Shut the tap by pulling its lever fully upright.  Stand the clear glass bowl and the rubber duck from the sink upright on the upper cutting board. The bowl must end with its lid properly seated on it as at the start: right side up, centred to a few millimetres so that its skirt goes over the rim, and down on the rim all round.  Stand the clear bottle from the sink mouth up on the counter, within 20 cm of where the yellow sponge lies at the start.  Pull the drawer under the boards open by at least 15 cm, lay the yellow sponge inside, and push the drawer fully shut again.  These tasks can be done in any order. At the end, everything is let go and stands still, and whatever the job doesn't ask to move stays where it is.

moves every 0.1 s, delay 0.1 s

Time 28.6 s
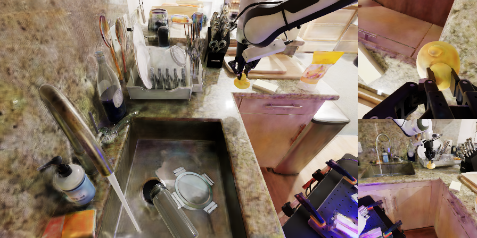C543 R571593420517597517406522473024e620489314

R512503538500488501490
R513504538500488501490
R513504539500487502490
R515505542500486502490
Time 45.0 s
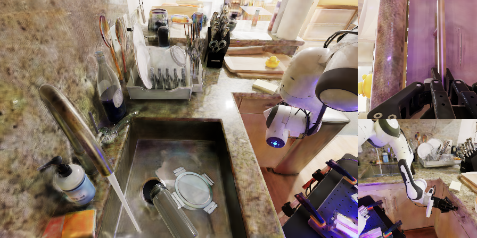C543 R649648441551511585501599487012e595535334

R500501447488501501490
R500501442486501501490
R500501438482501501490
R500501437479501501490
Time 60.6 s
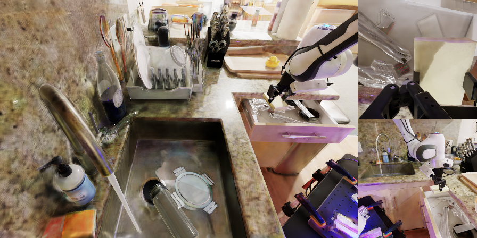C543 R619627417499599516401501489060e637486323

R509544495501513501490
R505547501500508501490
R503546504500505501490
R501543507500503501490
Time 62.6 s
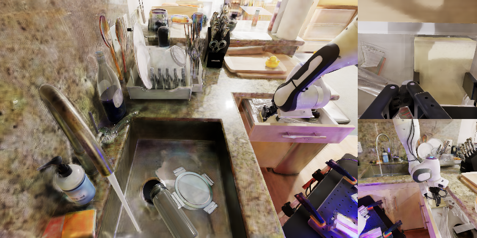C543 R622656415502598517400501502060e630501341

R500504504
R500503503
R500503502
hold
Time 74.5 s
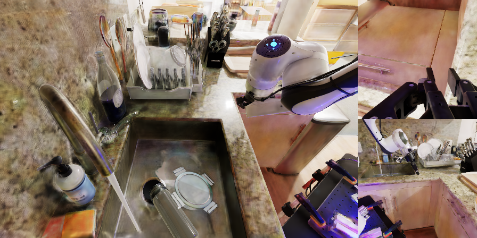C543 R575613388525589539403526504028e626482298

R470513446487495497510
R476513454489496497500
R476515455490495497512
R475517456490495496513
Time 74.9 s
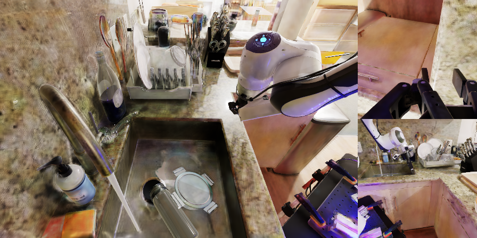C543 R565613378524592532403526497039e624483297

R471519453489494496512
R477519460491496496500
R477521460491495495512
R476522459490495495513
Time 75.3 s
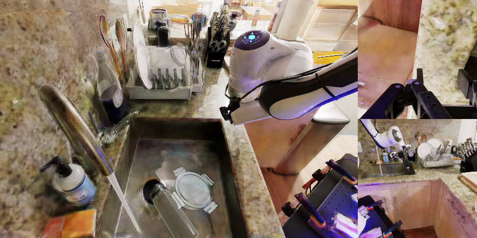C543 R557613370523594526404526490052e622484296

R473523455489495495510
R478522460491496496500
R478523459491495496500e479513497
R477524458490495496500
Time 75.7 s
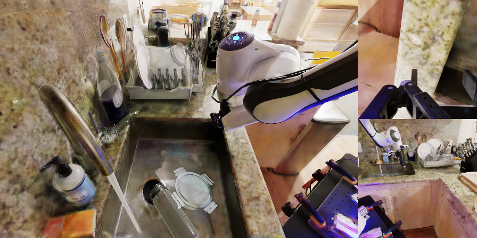C543 R547615361523595520405526483063e617487294

R474525454489495496500
R480523460491496496500
R479525458491496496513
R478527455490495496513
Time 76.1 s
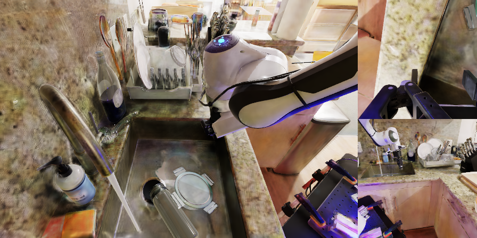C543 R540616354522597514406525476064e613489295

R475528451489495497510
R480526458490496497500
R480528458490495497512
R480529456490495497512
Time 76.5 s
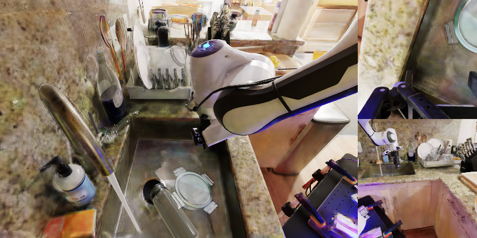C543 R531618345521597507407522470076e608492294

R477531451489495497512
R483529457491496496500
R482531455491496497500
R481532454490495497500
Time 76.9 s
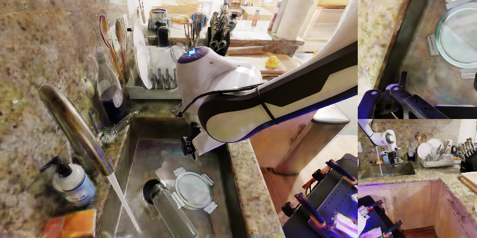C543 R523622336521598500409519462088e603496294

R479534449489495497500
R485531456490496497500
R485533455490496497500
R485535453490495497500
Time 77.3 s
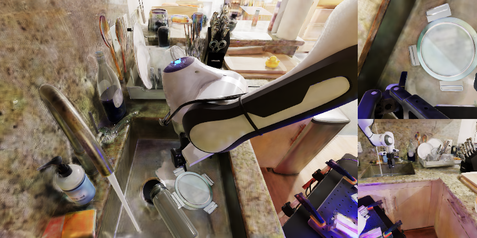C543 R515626327520598494411515456088e599501294

R482537448489495498500
R487534454491496497500
R488536453491496497500
R488538452490495498500
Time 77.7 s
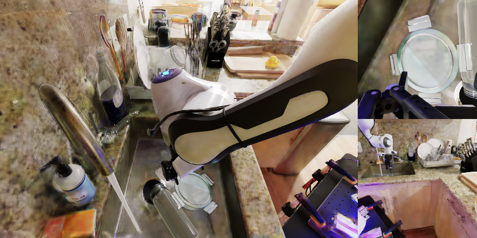C543 R509630319519597488413511451088e595505294

R487539449489495498500e480529502
R490537454490496498500
R493535457491497497500
R495533460492497497500
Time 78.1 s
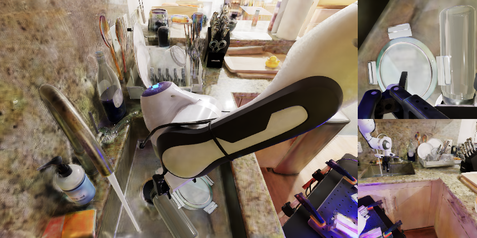C543 R503635311518597482416505446088e591510295

R497531461493497497500
R499530462493498497500
R502528465494498497500
R504527468495499497500
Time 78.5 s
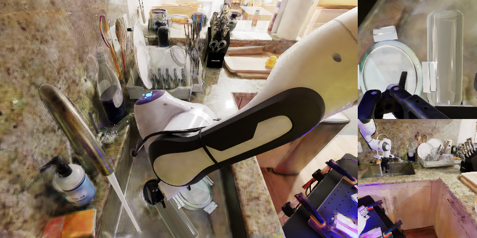C543 R499638306517596478418502443088e589515296

R505525470495499497500
R506525470495499497500
R506525470495499496500
R506525470495499496500
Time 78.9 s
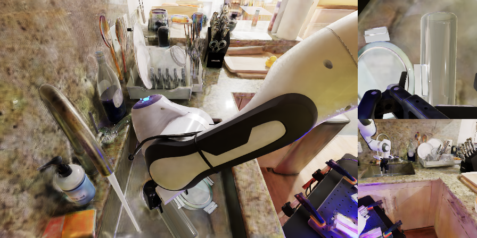C543 R497640303517596476419500442088e588517296

R508524471496500496500
R509522474496500496500
R511521475497500496500
R512520476497500496500
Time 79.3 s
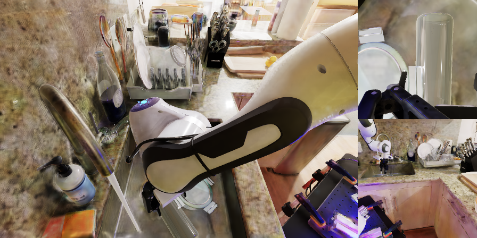C543 R496641302517595475419499441088e587518296

R512520476497500496500
R512520476497501496500
R511518480498501496500
R509513487
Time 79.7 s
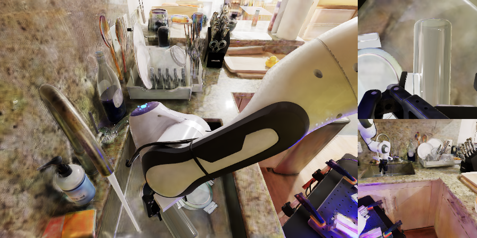C543 R497643298518594473419499441088e586519296

R506506493
R503500498
R501497502
R501496503
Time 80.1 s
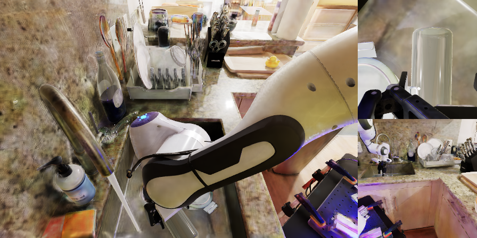C543 R499647295521594472419500441088e585521295

R501496503
R501496502
R501496500
R501497499
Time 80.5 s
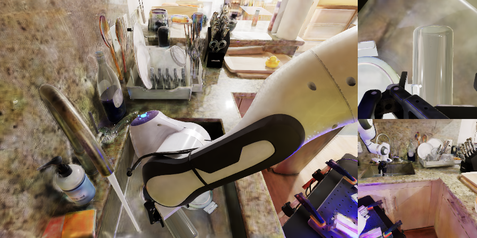C543 R498646296520594472419500442088e585521295

R502499499
R503500500
R503501500
R502501501
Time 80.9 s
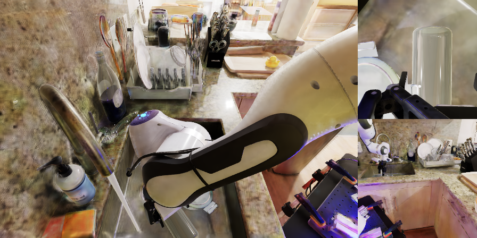C543 R499646296520594472419500442088e585520295

hold
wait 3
R502514495504499497500
R505527489507498494500
R505527490507498494500
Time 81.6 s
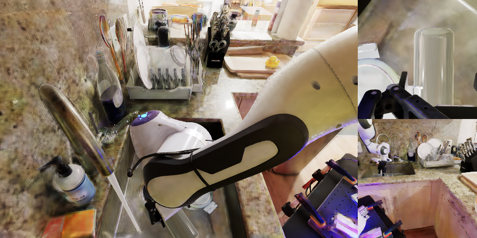C543 R500646295521594473419502442088e585520294

R506537491507498494500
R505543494506498496500
R502541499505498498500
R499538502504499499500
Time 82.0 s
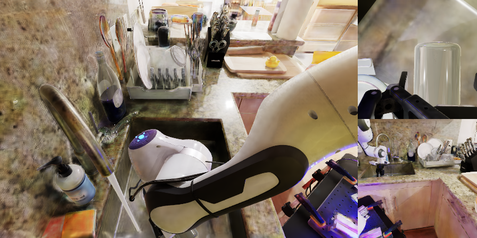C543 R504656290527593477420508441088e583524291

R496527504504499500500
R493517505503499500500
R491511505503499501460
R490508504503499501460
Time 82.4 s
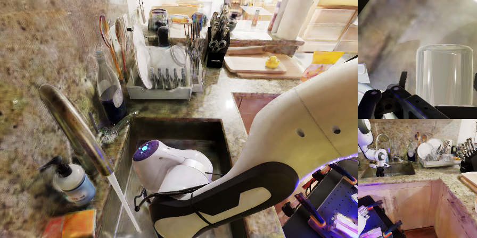C543 R506661290528593477420510441086e582527290

R490508504503499501460
R491508504503499501460
R492508504502499501460
R494508503502499500460
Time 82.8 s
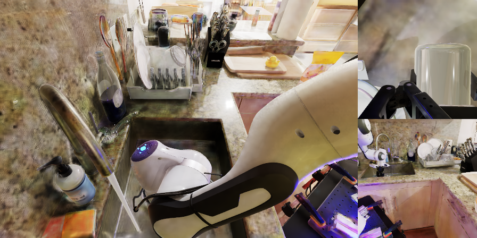C543 R504661290527594479420510441066e582528290

R497508502501500500460
R499508501501500500460
R501508500
R502508500
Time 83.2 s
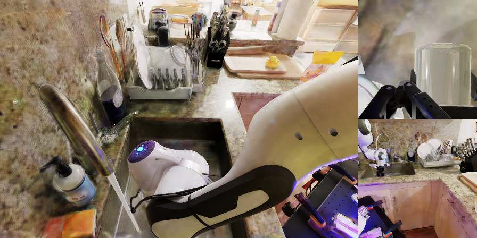C543 R503661291527594480420510441066e582529290

R502508500
R502508500
R500506498
R498504496
R495501494499500500490
R493498492498500501490
R492492490497500502490
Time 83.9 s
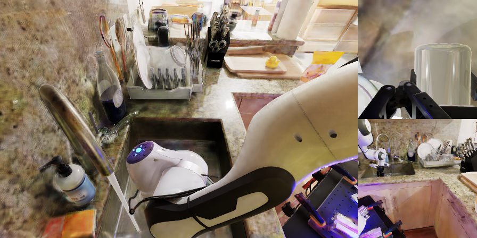C543 R501661290526595481420510441066e581529290

R492486489495500503490
R493476489494500505490
R494466490492500507490
R497454492490500509490
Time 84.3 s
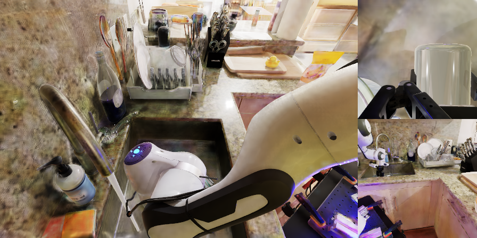C543 R498660289523595480420507441066e582529290

R502443493488500510490
R508450494489500508490
R513460494491500505490
R515472493493499503490
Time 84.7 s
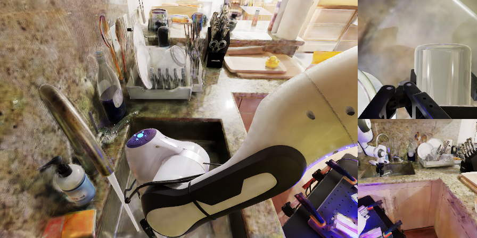C543 R495651290516595475419498441066e584524291

R515481491494499502490
R513484491495499501490
R511484492495500501490
R510484494496500501490
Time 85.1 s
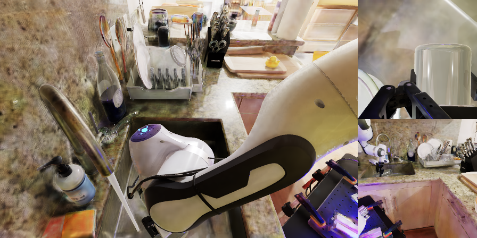C543 R496649288515595473420496440066e585521292

R510487497497500501490
R510492499
R508498500
R505502500
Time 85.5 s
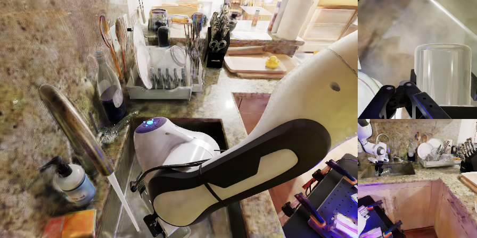C543 R498645287514594470420493440066e587516293

R501504499
R498504499
R497503500
R496502501
